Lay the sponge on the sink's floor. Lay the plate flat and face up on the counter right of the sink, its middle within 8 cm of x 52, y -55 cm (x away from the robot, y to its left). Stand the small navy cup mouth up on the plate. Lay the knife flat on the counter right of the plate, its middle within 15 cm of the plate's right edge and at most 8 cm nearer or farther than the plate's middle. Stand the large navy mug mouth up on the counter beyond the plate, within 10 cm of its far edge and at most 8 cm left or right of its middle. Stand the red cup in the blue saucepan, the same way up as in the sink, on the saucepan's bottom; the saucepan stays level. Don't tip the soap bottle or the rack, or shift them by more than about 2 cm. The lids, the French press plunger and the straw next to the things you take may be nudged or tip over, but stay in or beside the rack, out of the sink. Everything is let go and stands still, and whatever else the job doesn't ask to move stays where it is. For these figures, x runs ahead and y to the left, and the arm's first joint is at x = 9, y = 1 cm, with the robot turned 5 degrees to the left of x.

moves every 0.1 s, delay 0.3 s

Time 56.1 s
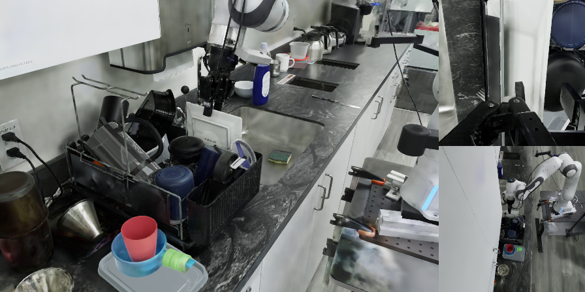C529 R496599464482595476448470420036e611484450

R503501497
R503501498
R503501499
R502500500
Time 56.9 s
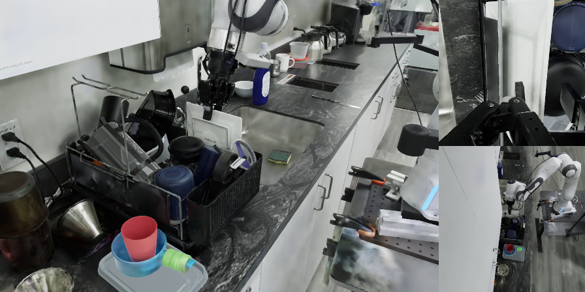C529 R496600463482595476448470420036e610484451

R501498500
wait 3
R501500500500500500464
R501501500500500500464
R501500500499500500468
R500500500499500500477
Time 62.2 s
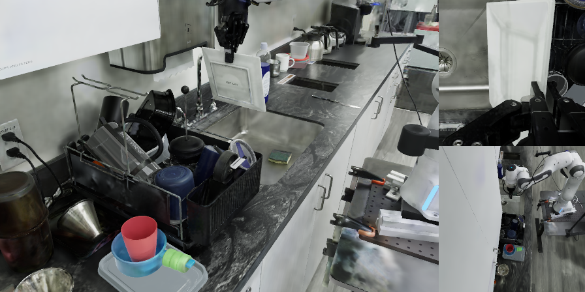C529 R511566487500600502446502416005e622479441

R564512569526498484496
R565515567525498485496
R564518567525497486496
R563522565524497487496
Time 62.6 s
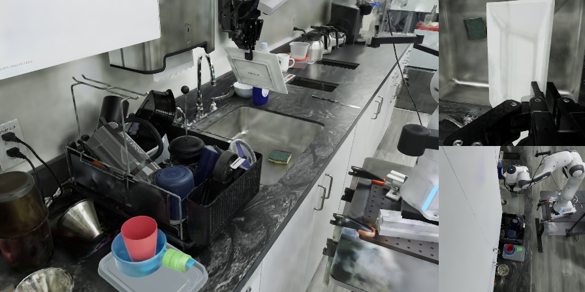C529 R527570509517595526448531420005e623479442

R563524563522496488496
R562528559520496489496
R561532557519495489496
R560537555517495490496
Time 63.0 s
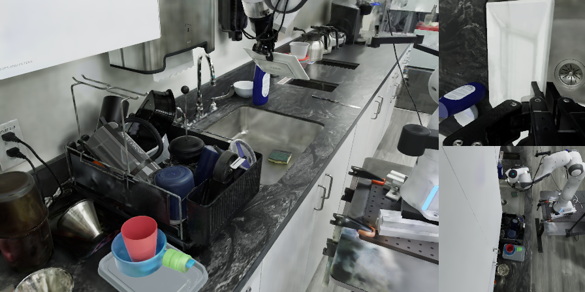C529 R546577530531583546453555431005e623479444

R558541552515495491496
R557545549512495492496
R556547547511495492496
R555550545509495493496
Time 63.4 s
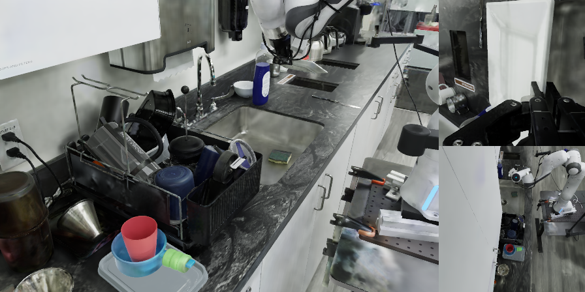C529 R565586548539570560460571443005e623480449

R554552543508494493496
R554553541507494494496
R553554540506495494496
R551556538505495495496
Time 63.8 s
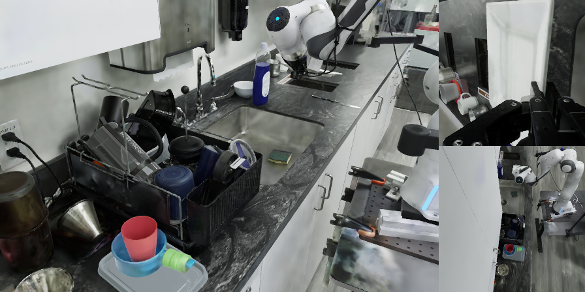C529 R583600564545559567466581452005e621483460

R548558539505495495496
R540565537504495496496
R534572535503495497496
R522575527502495498496
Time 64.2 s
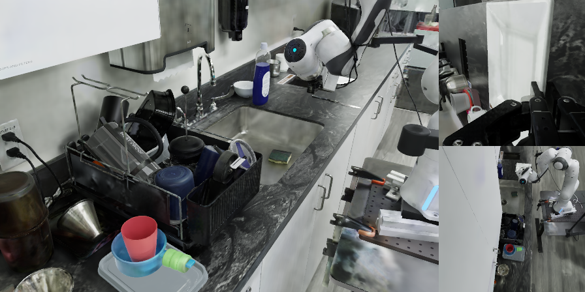C529 R600613575547551572471586458005e619489472

R514575521501496498496
R504564513500496498496
R499553508499496499496
R496537504499496499496
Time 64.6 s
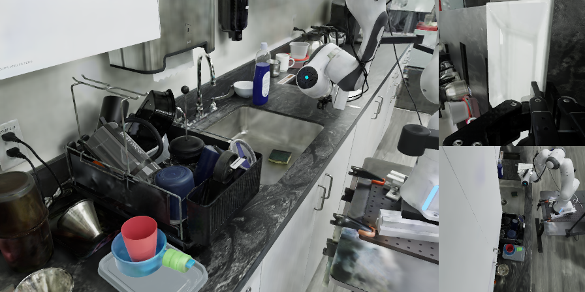C529 R613635586548546575474589462005e616501488

R496525501499496499496
R497517499499497499496
R497513497499497499496
R498509496499497499496
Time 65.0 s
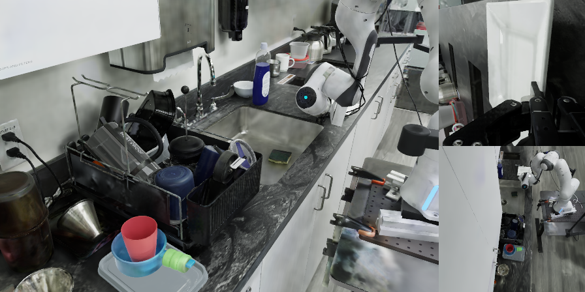C529 R614649589548546575474589462005e613512496

R498506495499496499496
R498504494499496499514
R498503493499496499508
R498504492498497499506
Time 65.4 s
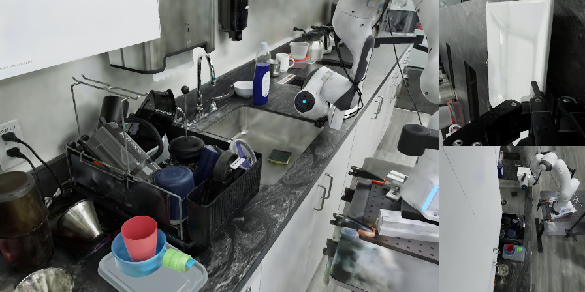C529 R613651590548546575474589462005e612515498

R498505490498497499500
R498506490497497499500
R499505490498498500500
R499504492
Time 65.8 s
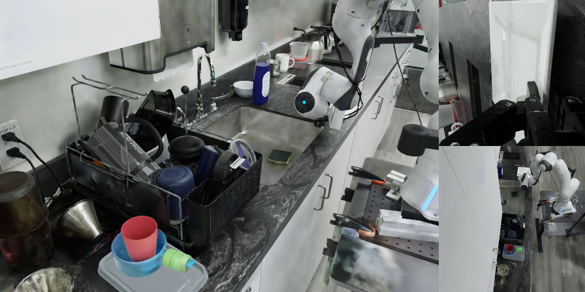C529 R613650590547545576475589463012e612515498

R500502495
R500500498
hold
hold
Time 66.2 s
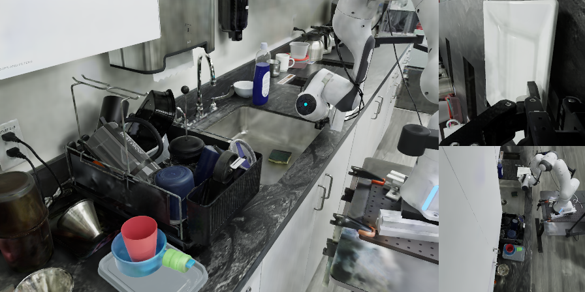C529 R613652588546545576476589461012e612515498

hold
hold
hold
hold
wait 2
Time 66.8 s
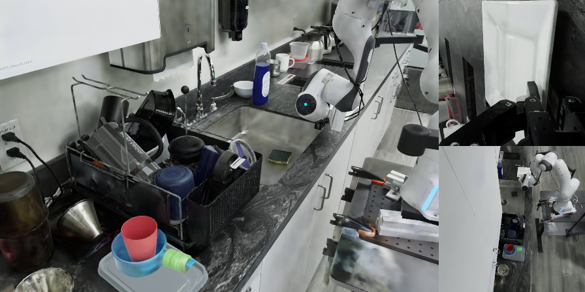C529 R613652588546546576476589461012e612515498

R498498495
R495496490
R490494483500500500509
R486491477500500499509
R478483468499500500510
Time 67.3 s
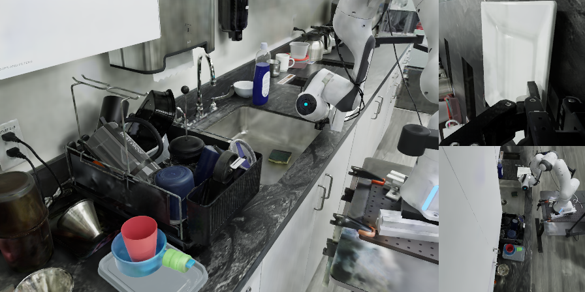C529 R612652587546546576476589461012e612514498

R472477459497501501500
R463466450495501503500
R457457443493500504500
R454451438490499504500
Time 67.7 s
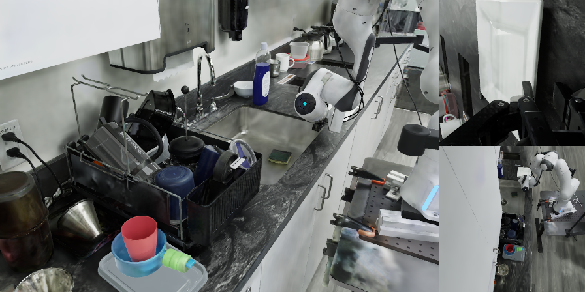C529 R606650580544549575474587459025e612509494

R453450436489499505500
R454450435488499506500
R454452435487498506500
R454454435486498507500
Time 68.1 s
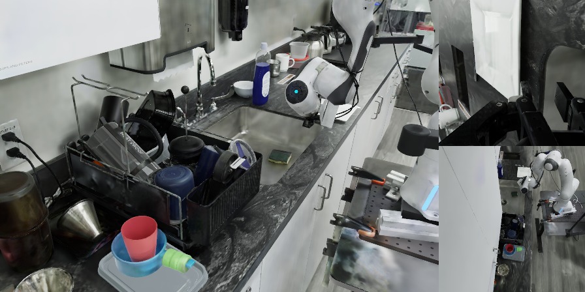C529 R592639563540557572468582453025e612498482

R453456435485498508500
R452458434484498510500
R451460434483497511500
R450463433482497512509
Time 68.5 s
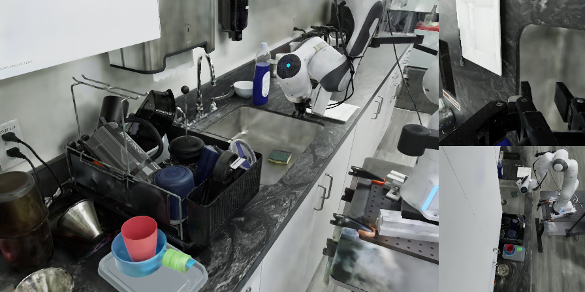C529 R577625544534569564462572443025e616487466

R450464433481496514509
R449466432480496515516
R449468432479496516509
R449470432478495517516
